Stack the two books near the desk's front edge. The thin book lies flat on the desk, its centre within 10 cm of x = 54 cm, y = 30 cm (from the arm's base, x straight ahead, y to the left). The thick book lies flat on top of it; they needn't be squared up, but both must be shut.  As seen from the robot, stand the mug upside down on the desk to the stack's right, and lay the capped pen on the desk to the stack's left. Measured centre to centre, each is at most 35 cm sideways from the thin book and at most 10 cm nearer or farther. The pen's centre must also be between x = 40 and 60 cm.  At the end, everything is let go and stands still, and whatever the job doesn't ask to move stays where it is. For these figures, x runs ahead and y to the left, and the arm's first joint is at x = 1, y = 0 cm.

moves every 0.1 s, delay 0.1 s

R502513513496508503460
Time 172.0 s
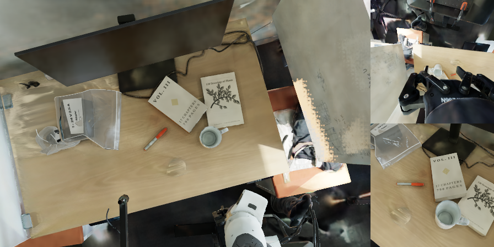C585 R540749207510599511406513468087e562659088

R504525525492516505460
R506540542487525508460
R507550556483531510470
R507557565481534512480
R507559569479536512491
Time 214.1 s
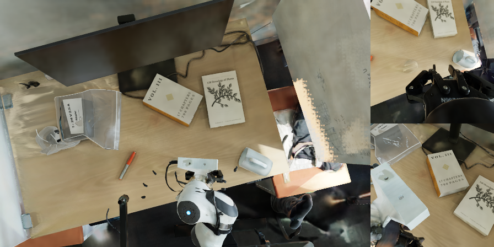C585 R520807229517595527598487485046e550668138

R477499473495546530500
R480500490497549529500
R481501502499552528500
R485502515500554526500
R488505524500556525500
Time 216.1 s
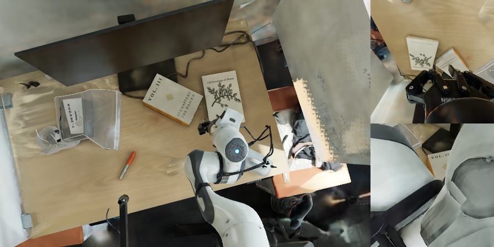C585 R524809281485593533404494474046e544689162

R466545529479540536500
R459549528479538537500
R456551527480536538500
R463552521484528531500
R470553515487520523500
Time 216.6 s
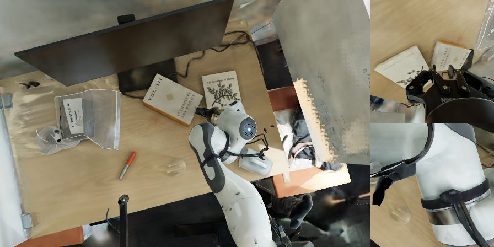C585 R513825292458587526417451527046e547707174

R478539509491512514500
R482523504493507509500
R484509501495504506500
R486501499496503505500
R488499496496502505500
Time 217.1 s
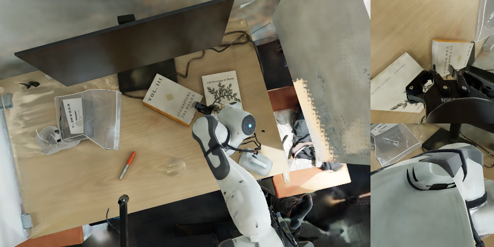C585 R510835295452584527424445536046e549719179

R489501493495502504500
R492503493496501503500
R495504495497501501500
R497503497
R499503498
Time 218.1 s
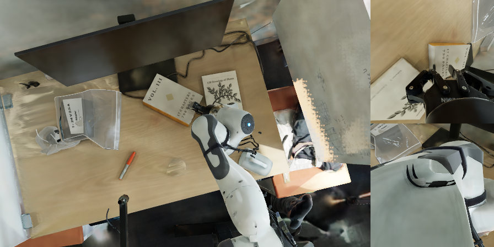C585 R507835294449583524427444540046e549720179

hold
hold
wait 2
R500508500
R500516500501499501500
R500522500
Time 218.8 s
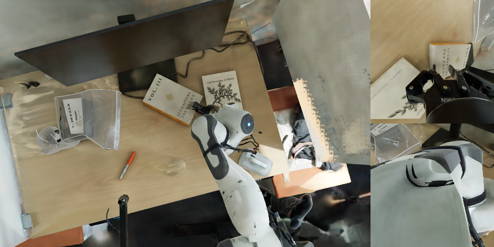C585 R507836294450583524427444540046e548721179

R500526501503499501500
R499523502503499500500
R499519504504499500500
R498515505504499501500
R498513505504499501500
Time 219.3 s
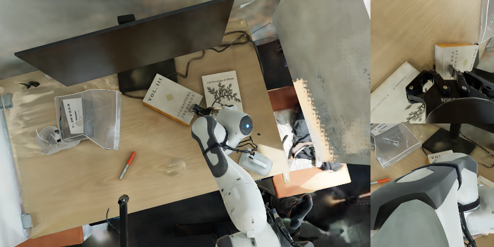C585 R508843293450583524427445540046e548725180

R499513500503499501500
R500500500500500500500
hold
hold
hold
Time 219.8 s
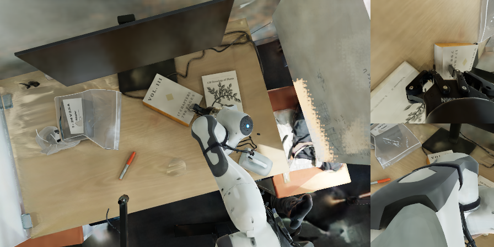C585 R507843293449583524428444540046e548725180

hold
R501502500
R501502500
R500502500
R500502499
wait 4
R501514500
R501516500
R501518500
R501518500
R501518494
R502516489
R502517484
R502518479
R503519475
R503519471
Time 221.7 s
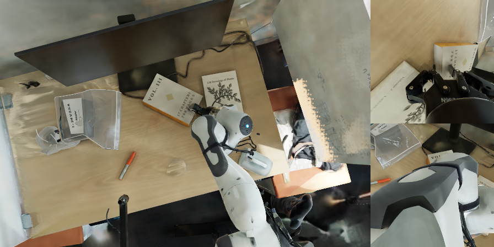C585 R507843293449583525428444540046e548725180

R503520469
R504520466
R504520463497498500500
R504520460497497499500
R504521460497497499500
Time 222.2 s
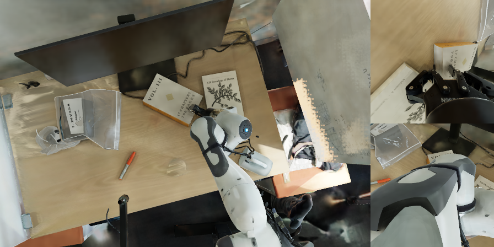C585 R507843292450582528429442541046e548724180

R504521462496497499500
R504523464496497499500
R505525466496496499500
R504526466496496499500
R500500500500500500500
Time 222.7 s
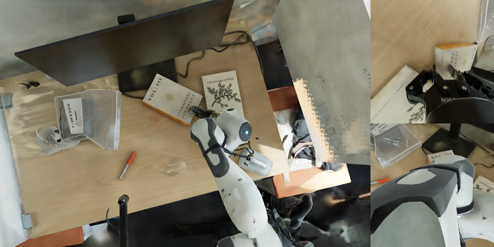C585 R507844291450582528429442541046e549723179

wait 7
R500503499
R500506498
R500508496
R500511495
R500513491
R500515488
R500517484
R500519481
R500521477
R499523474
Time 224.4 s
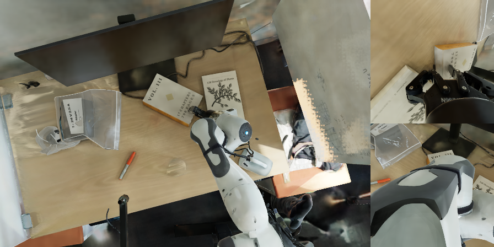C585 R507844291449581530430441541046e549723179

R500523474
R500523474
R500523474498498499500
R500523474498497499500
R500523474498497499500
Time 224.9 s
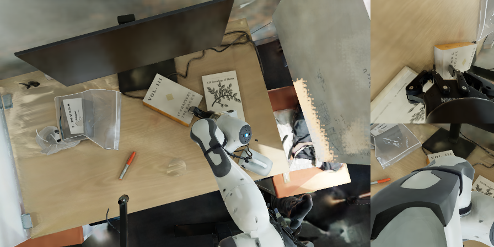C585 R507844291449580531431440541046e550723179

R500523474498497499500
R500523474498497499500
R500523474498497499500
R500525469498497499500
R500526465498497498500
R500528460497497498500
R500530455497497498500
R500532451496496498500
R500534447496495498500
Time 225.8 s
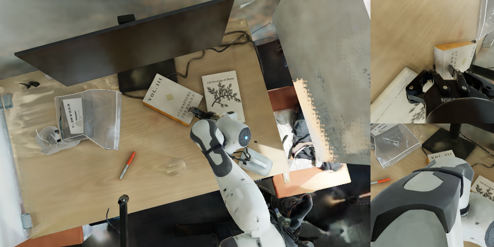C585 R507844291450579534432439541046e551722179

R501535443495495498500
R501537440495495498500
R500500500500500500500
R500500500
R500498505
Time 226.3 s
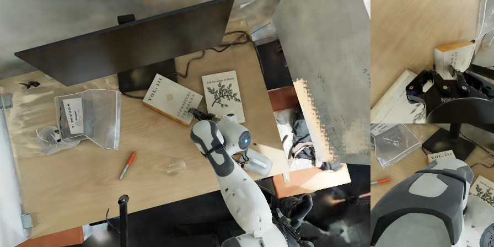C585 R507844290449579535433438541046e552722180

R500499505
R500499504
R499499503
R498499502
R498499501
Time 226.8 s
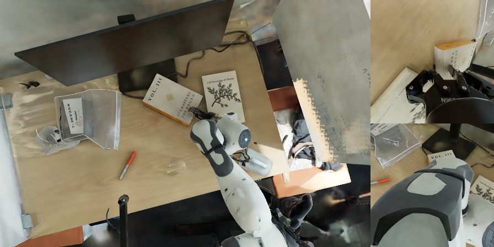C585 R507844291450579535433439542046e551722180

R498499501
hold
hold
hold
hold
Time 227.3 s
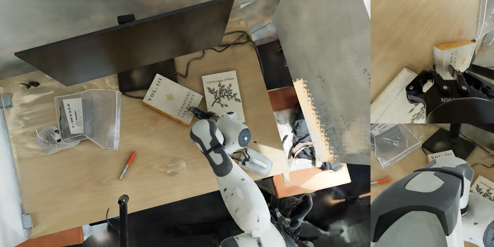C585 R507843292450579535432439541046e551723180

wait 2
R501502499499498499500
R502507498497496498500
R502510496497495498500
R502515494497494497500
R502520490497495497500
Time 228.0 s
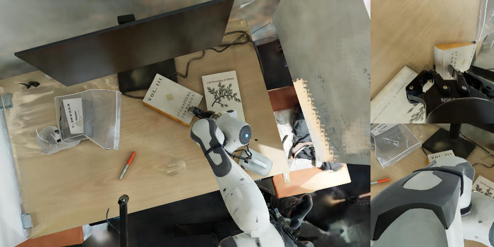C585 R507844292449580531430440539046e550723180

R501525487497495497500
R501530483497496497500
R501534479496495497500
R501537475496495496500
R501540472496495496500
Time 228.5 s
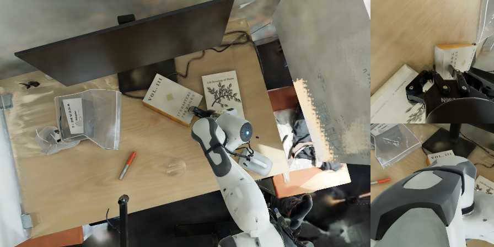C585 R507844292448581529429441538046e550723180

R500542468496495496500
R500544464496495496500
R500546460496495496500
R500548456496495496500
R500549451496495496500
R500549447496495496500
R500548447495495496500
R500547447494495496500
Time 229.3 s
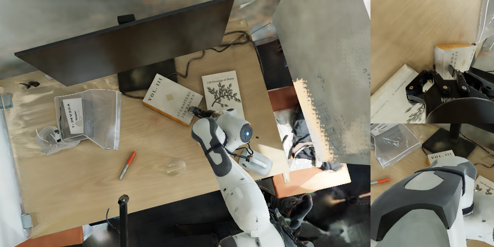C585 R507844292448580530429440537046e550723180

R500547447494495496500
R500546441494495496500
R500546441494494496500
R500546441493494496500
R500545442493493496500
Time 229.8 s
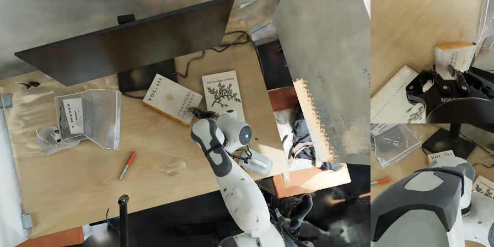C585 R507844291449580532429440537046e550723180

R500546443493493496500
R500545444493493496500
R500545445493493496500
R500546445493493496500
R500546445493494496500
R500546445493494496500
R500546445493494496500
R500546445493494496500
R500546445493493497500
R500546445493493497500
R500500500500500500500
hold
R500500500
hold
R500503498
R500506497
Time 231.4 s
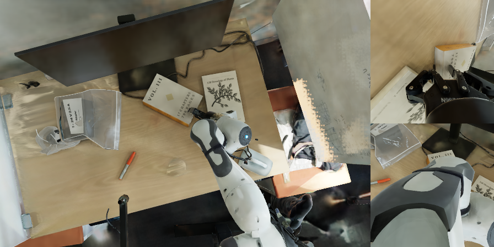C585 R507844291449580532429440537046e551722179

R500508494
R500511491
R499513487
R498515483
R498517479
R497519475
R497520471
R496521467
R496522464
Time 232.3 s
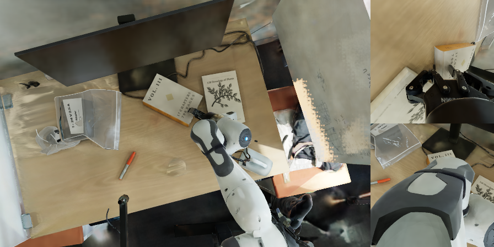C585 R507844291449579535431438538046e551722180

R495522462498497499500
R495523460498496498500
R495523457497496498500
R495524455497496498500
R495524454496496498500
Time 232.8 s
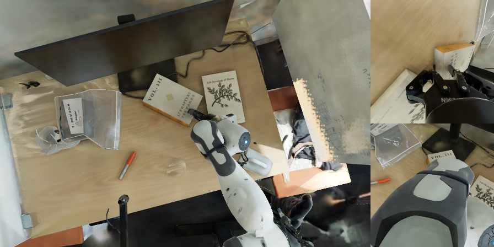C585 R506844290449578536432437538046e552722180

R496524456496496498500
R497524458496495497500
R497524460496495497500
R498524461496495497500
R498524462496496497500
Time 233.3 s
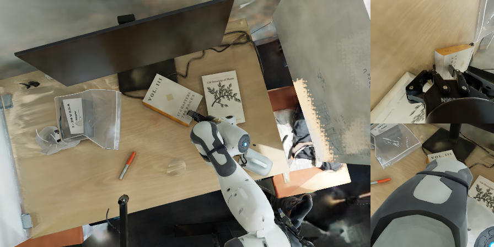C585 R505844288448577536432437538046e553720179

R498524462496496497500
R498524462496496497500
R498524462496496497500
R498524462496496497500
R498524462496496497500
R498524462496496497500
R498524462496496497500
R499517470497497498500
R499511479498498498500
R500504487499499499500
R500498495500500500500
R500481495
R500465495501499499500
R497454509510490495540
R494449520518482490540
R491457530527473486538
R488468539532468483529
R486481547535466482519
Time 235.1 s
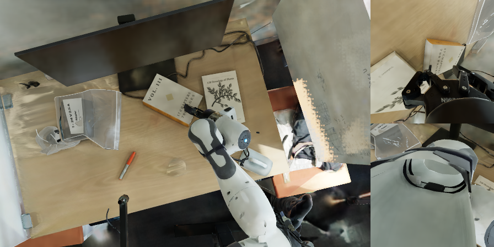C585 R503829297448575541421440509079e552719179

R486491555537466482509
R486507551531474486500
R486518546523481491500
R491518533515489495500
R494512523510494498500
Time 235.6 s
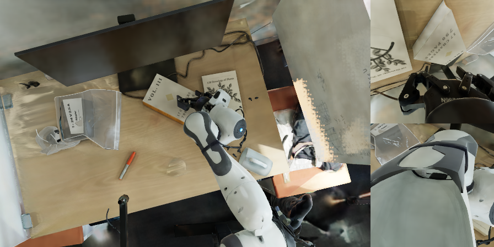C585 R497830310446570547416458466088e551730181

R497503515507497499500
R498496511505498500500
R499493508504498500500
R500494506504498500500
R500496504503499500500
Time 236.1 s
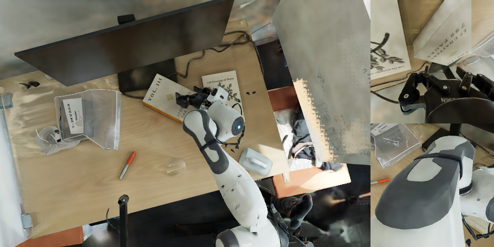C585 R497831314446568549416461462088e549737181

hold
hold
hold
hold
R503500500
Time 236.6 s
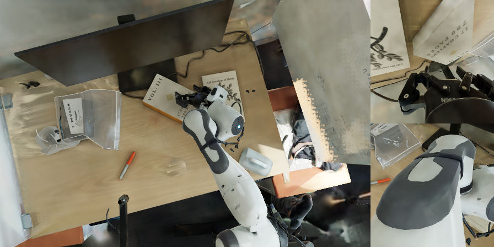C585 R496831314445568549417461461088e549738181

R503499500
hold
hold
hold
hold
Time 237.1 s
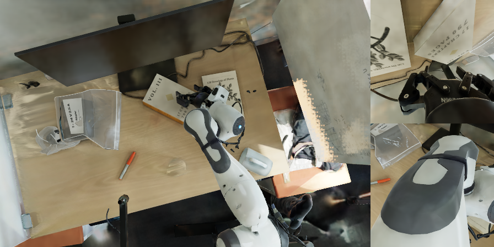C585 R497831314445567550417460461088e550738181

hold
R500501498
R500501498
R499501498
hold
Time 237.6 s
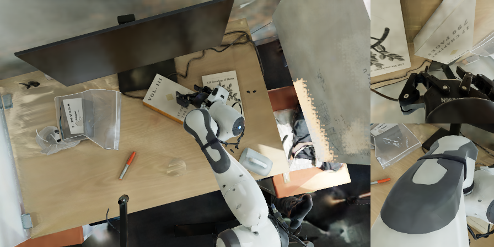C585 R497831314445567550417461461088e550738181

hold
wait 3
R498506502
R496513504
R495520506
R495526509
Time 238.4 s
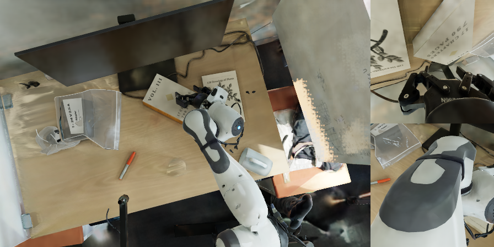C585 R496832313445567550417461461088e549740181

R495527511
R494525511
R494518507
R495512503
R496508497
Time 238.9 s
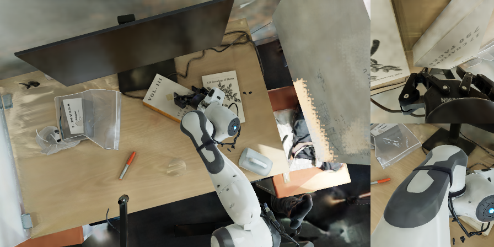C585 R494839315446567551416462461088e546747180

R496507492
R496509486
R496510480
R497510473497498501500
R497510468496498501500
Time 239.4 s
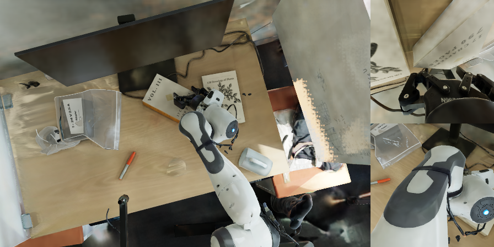C585 R494840314447566553415463462088e547746181

R498508464496498501500
R499506461496498501500
R500504460496498501500
R501503459496497501500
R502501459497497501500
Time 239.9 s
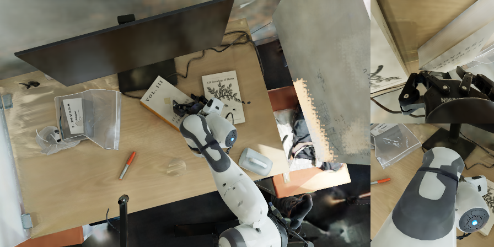C585 R493842304447567552416462462088e553739181

R503500460497498501500
R503499461497498501500
R503499463498498501500
R503498473
R503498482
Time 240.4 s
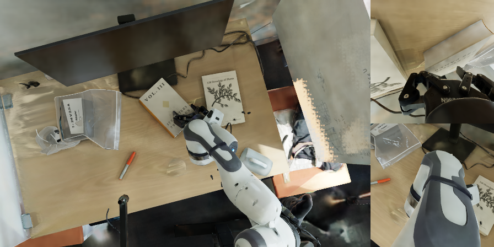C585 R494842293446567551416462461088e561734182

R503498490
R503498495
R502497497
R502497498
R502497499
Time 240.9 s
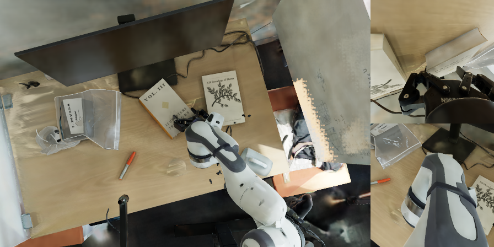C585 R494843290445567550417462460088e564733182

R502497500
R502498501
R501498501
R501499502
R500500502
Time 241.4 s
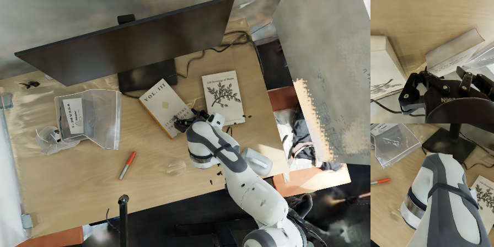C585 R494842290445567550417461461088e565732182

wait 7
R500500502
R501500502
R501500502
hold
hold
hold
hold
hold
R502491506498505500500
R505481512497509501500
R503473520495517503460
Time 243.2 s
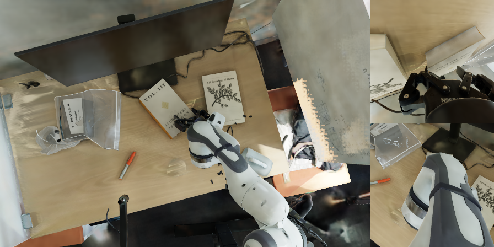C585 R495840292445567550416459464088e563731181

R499467526494523503460
R495474532494526503460
R492483536494526502460
R490491539494526501460
R490496541495525501460
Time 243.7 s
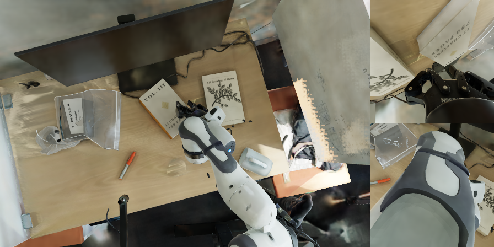C585 R495832303457569558413451493042e551730180

R486502540497520502460
R484508539499514501467
R488514527500508500478
R495519517500504499488
R499519508
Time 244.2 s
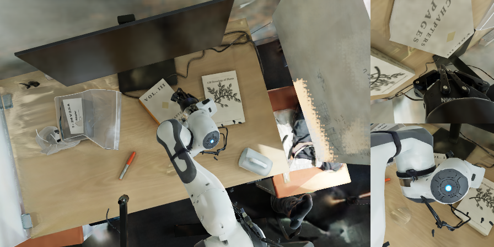C585 R491830314467571563415449512000e532736177

R501515505
R501510504
R499509502
R499508501
R499507499
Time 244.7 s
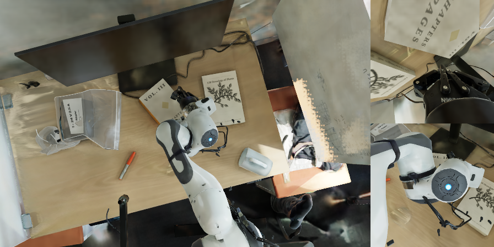C585 R491832316467570563414450512000e531742176

R500505499
hold
hold
R500498500
R500498500
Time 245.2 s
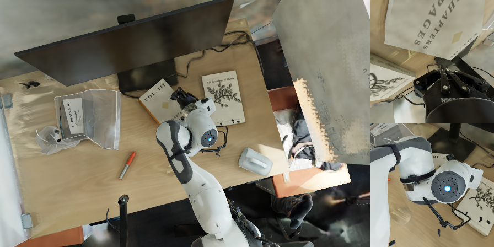C585 R491834316467570563414450511000e531744176

hold
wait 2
R499506501
R498513504
R496519507
R495523509
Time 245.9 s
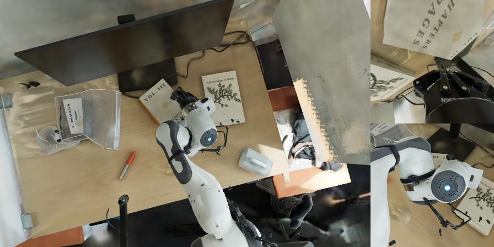C585 R491835316468571563414450512000e531747176

R494521507
R492518505
R491511502502499501500
R490505501
R487501499501497501500
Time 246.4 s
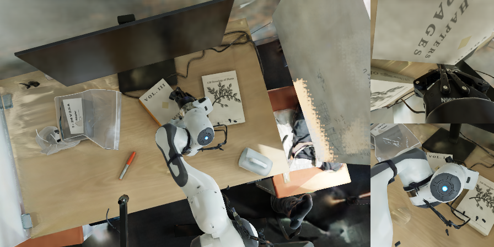C585 R488842317468571563414451512000e531756174

R484499499500495501500
R479500496500493501500
R475502493499492501500
R473503491499491501500
R472504489499490501500
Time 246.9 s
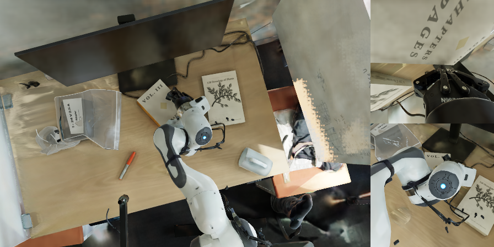C585 R484841316465571561414450508000e530758174

R469505487499489500500
R466505485499489500500
R463506483499488500500
R461506481499488501500
R462506480498488501500
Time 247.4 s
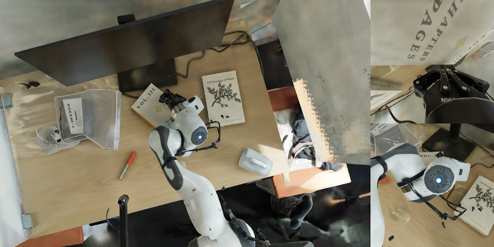C585 R476840314461571558413451501000e529758173

R463507479498488501500
R463508478497488500500
R463507477497488500500
R464506476497487500500
R464507474497487500500
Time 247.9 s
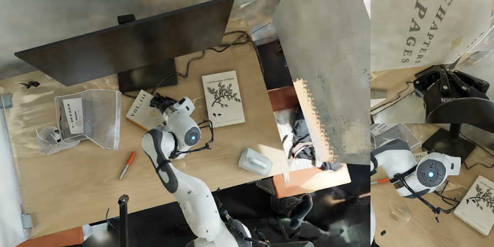C585 R464840309455571554413452492000e526758172

R464508472496486499500
R464509470496486499500
R464510468495486498500
R465511466494486498500
R474511471495489498500
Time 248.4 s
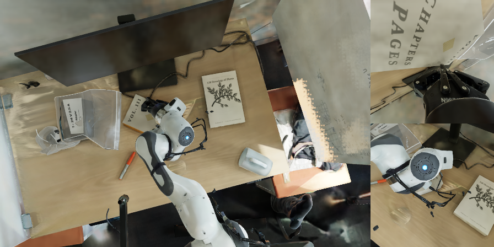C585 R454839303450573547414453482000e524757171

R485511477496492499500
R494511483496495499500
R499511485496496499500
R500511486496496499500
R500511486496496499500
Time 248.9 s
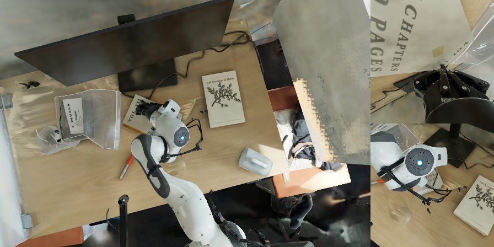C585 R450839301449573545414453479000e522756170

R500511486496496499500
R500511487496497499500
R501512488497497499500
R502512490497498499500
R503512491497498499500
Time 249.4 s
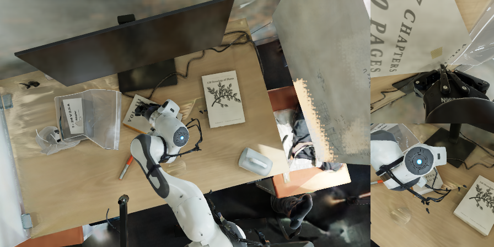C585 R449839299448574544415453478000e522754171

R503511492497499500500e505496503
R503511493
R504512493
R504512494
R504512495
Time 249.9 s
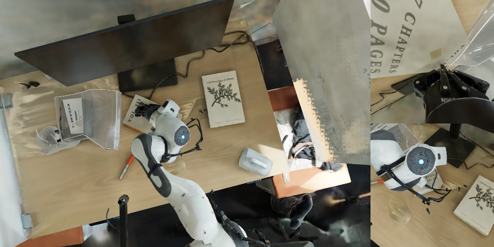C585 R449839299447574542415452477000e523753171

R504512495
R504511495
R503502498500500498500
R503493501502501499500
R511487504503501499500
R520481508504501499500
